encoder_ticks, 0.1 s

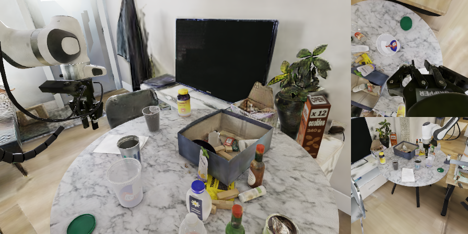R joints 11 2 18 -133 -4 128 14, 420 229 247, -10 -9 -99, -30 95 -5, 40. Camera 154 -421 604, 65 59 -49, 64 -77 -8
2178,2067,2251,538,2007,3507,2209,40

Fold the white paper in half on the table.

2225,2248,2265,705,1937,3542,2265,40
